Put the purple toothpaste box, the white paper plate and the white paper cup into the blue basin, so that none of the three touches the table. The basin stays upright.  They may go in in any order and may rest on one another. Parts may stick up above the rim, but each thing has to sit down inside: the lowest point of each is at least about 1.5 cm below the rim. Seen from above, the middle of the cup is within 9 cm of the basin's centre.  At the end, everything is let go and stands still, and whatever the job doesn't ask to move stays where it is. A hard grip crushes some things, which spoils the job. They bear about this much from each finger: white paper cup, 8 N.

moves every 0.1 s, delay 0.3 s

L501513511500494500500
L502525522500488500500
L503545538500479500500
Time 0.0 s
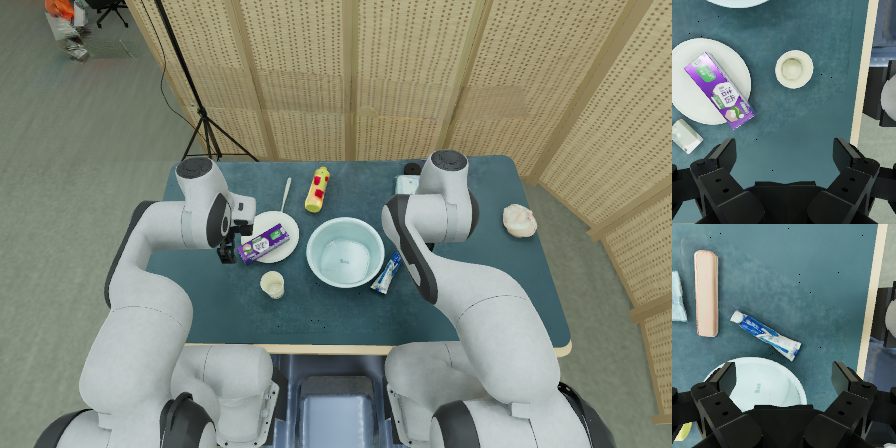C560 R549726366499600499501499400085e553639249 L425727364499600498502498400085e428640248

L504562549499473499500
L505573555498470499500
L505578558497468498500
L505574559497469498500
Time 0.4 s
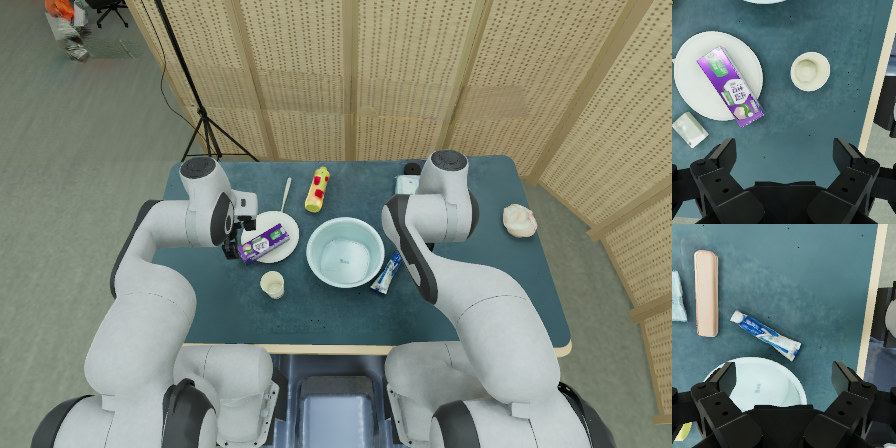C560 R549726366499600499501499400085e553639249 L426736374499600502520503402085e429636260

L505568559497470498500
L504556551498475498500
L504545543498479499500
L502529529498486499500
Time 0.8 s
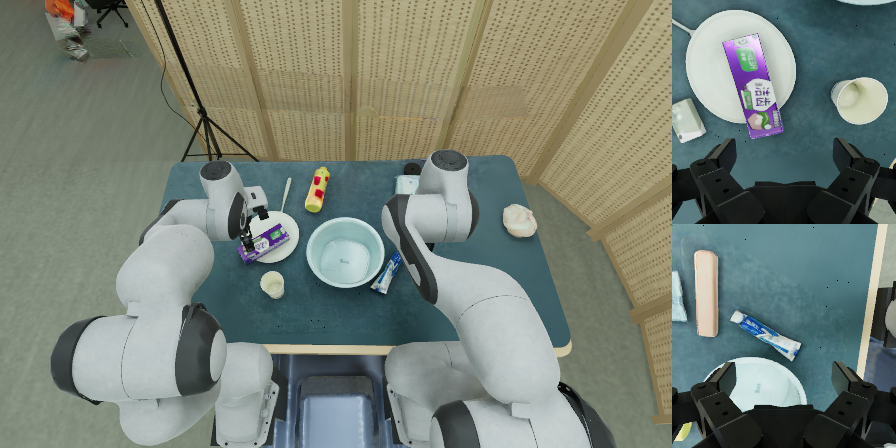C560 R549726366499600499501499400085e553639249 L426754387499600502545502411085e429632281

L500516518499492500500
L499508510499496501500
L498503505
L498502503
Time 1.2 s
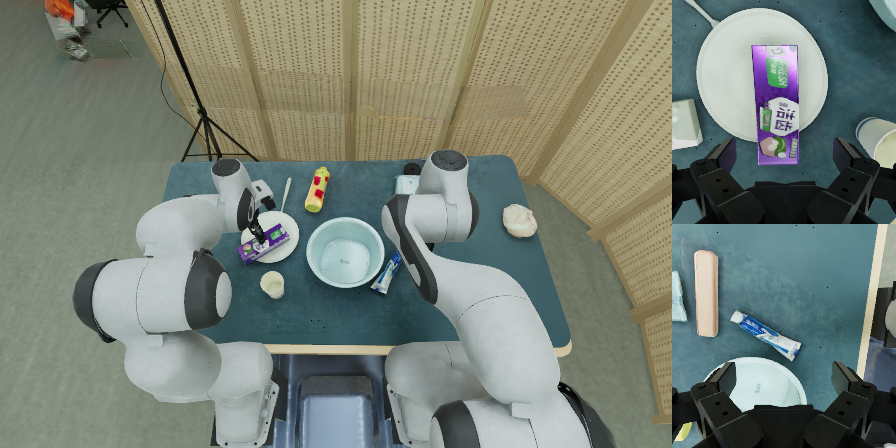C560 R549726366499600499501499400085e553639249 L428764396501600500559500419085e428633298

L498503502
L498503501
L499504501
L499503500
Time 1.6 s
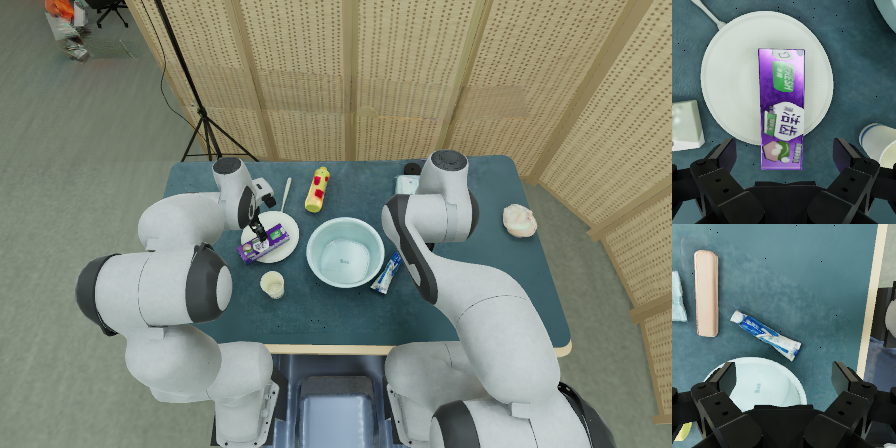C560 R549726366499600499501499400085e553639249 L427764397500600500560500420085e427634301

hold
hold
hold
hold
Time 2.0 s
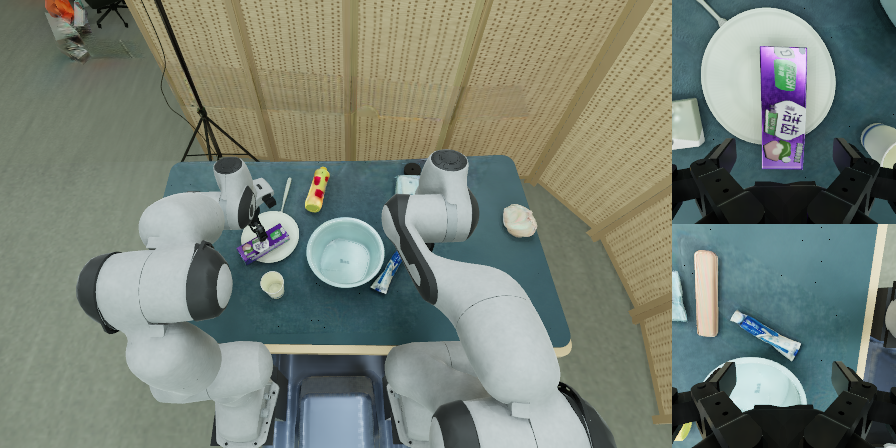C560 R549726366499600499501499400085e553639249 L427765397500600500561500420085e427634302

hold
L505517504
L509535508
L509551508
L508561507
L505562505
L503560504
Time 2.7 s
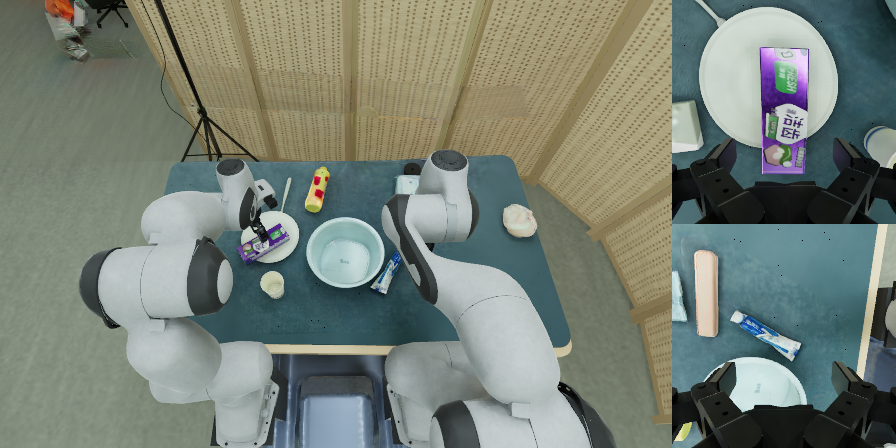C560 R549726366499600499501499400085e553639249 L428773398499600500560500420085e426636309

L502546505
L500533505
L499518506
L498507506
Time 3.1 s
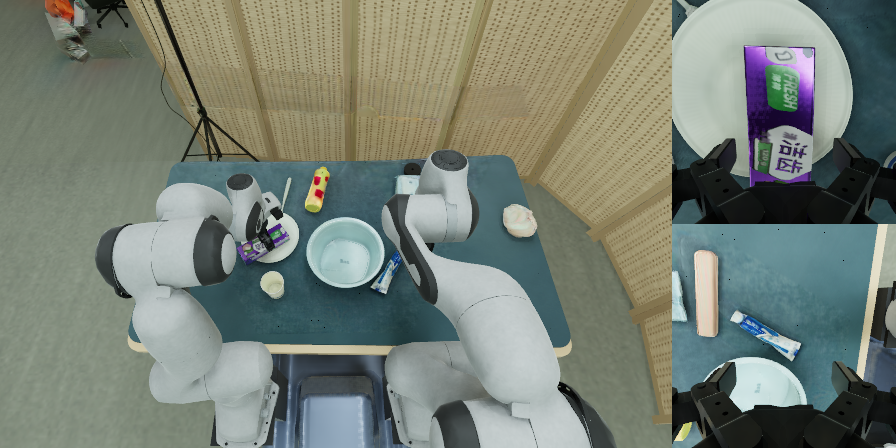C560 R549726366499600499501499400085e553639249 L430788398500600499560499420085e425641319

L498501505
L498499504
L499500502
hold
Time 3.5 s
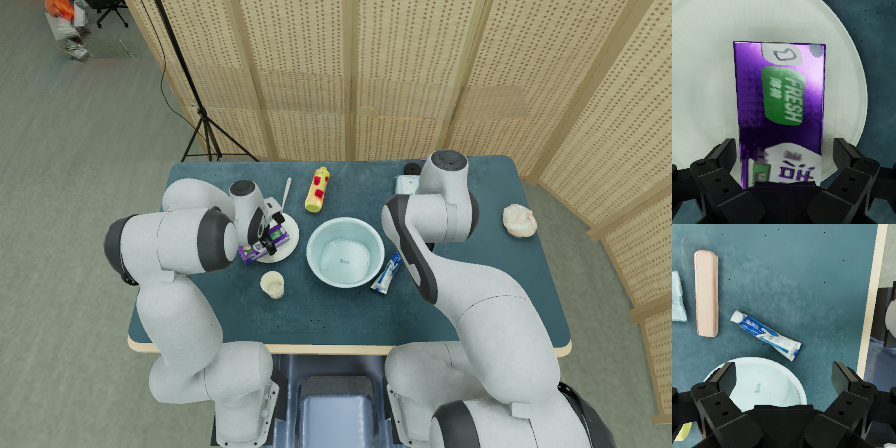C560 R549726366499600499501499400085e553639249 L430793399500600498560498420085e424644325

hold
hold
hold
hold
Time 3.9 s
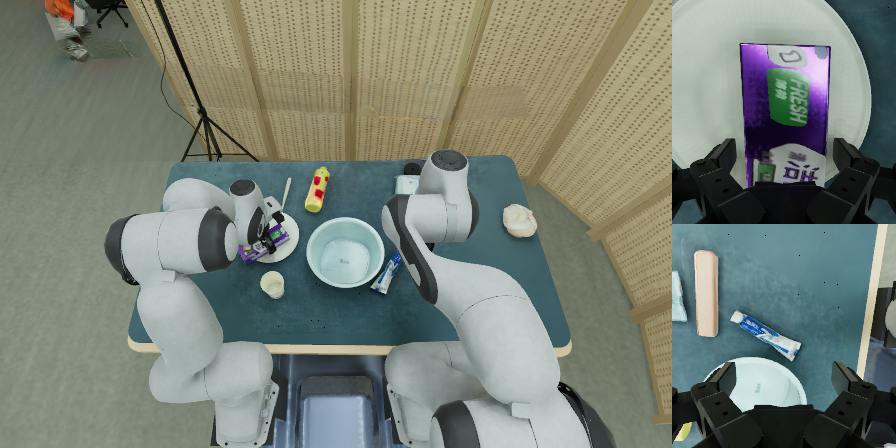C560 R549726366499600499501499400085e553639249 L430792400500600499561499420085e425644325

hold
hold
hold
hold
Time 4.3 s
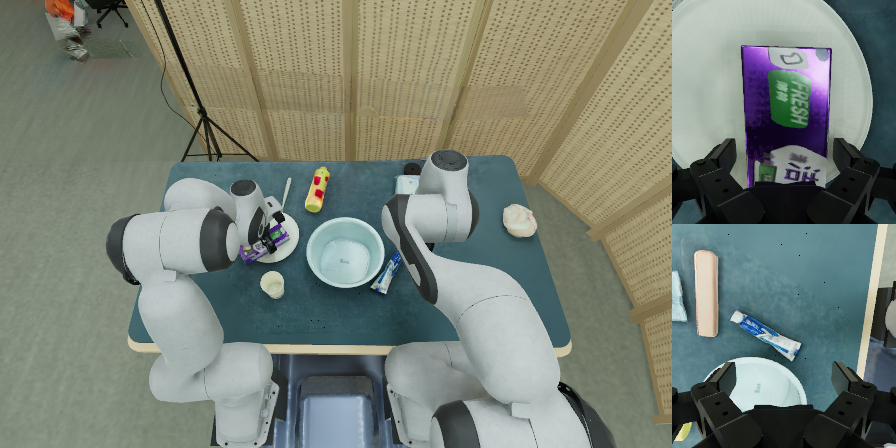C560 R549726366499600499501499400085e553639249 L430793400500600500561500420085e425644325

hold
L500499500500501500460
L500499500500501500460
L499499500500501500460
L500499500500501499460
L500499500500500499460
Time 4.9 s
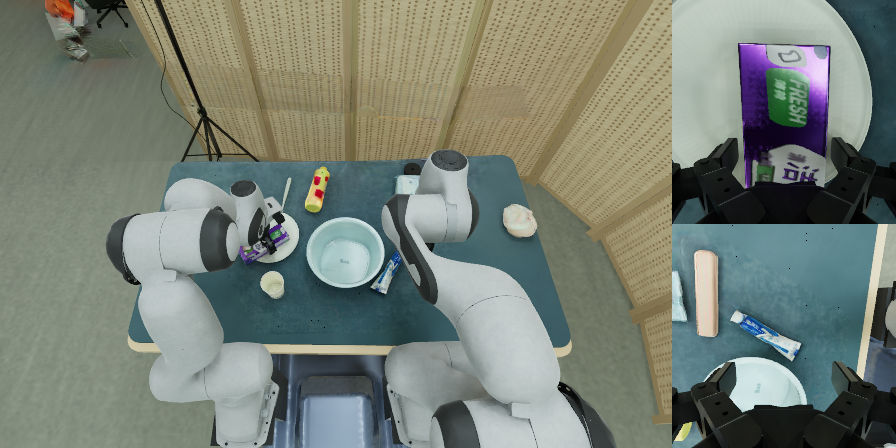C560 R549726366499600499501499400085e553639249 L430793399500600499560500420073e425644325

L500499500500500499460
L500499500500500499460
L500499500500500499460
hold
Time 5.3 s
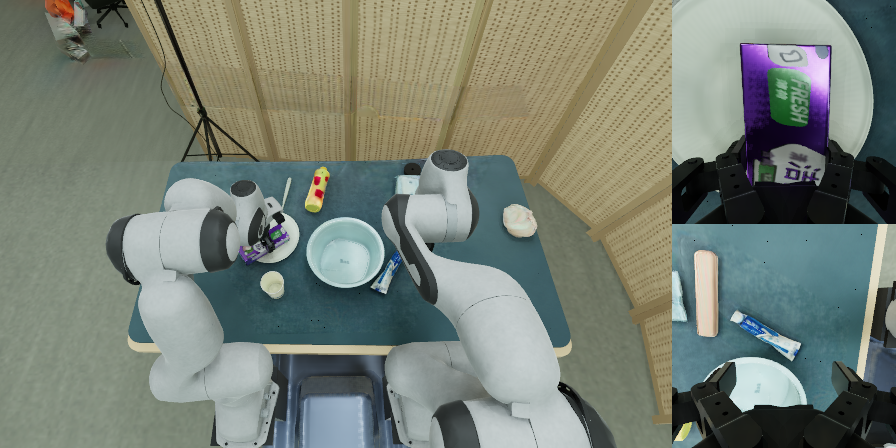C560 R549726366499600499501499400085e553639249 L430793400499600500560500420058e425644325

hold
hold
hold
L502482500
L504464499500501500490
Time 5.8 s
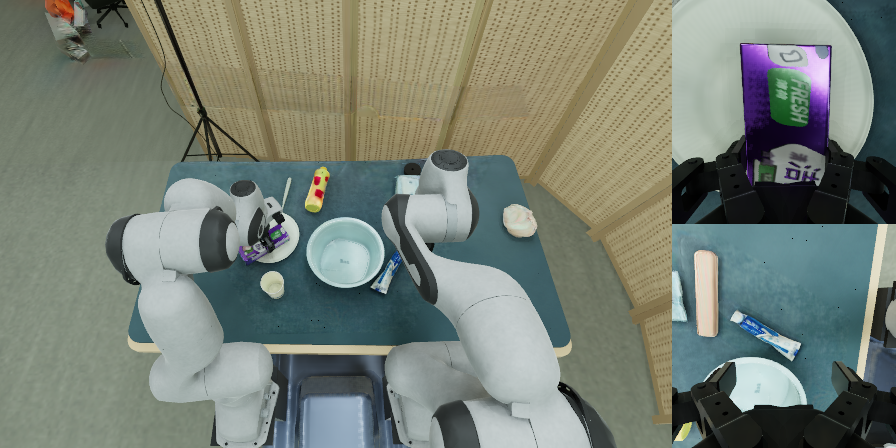C560 R549726366499600499501499400085e553639249 L429793400500600500560500420058e425643324

L517441496499502502490
L528422491497503504490
L542412487497503506490
L551410484497502507490
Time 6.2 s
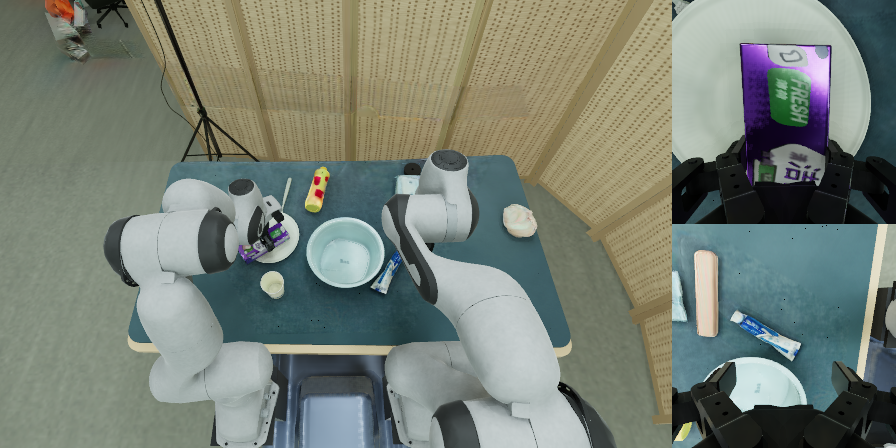C560 R549726366499600499501499400085e553639249 L430788400501600500560499420058e426641320

L563421481496501507490
L570433479496501507490
L578455478496500507490
L582473479495500507490
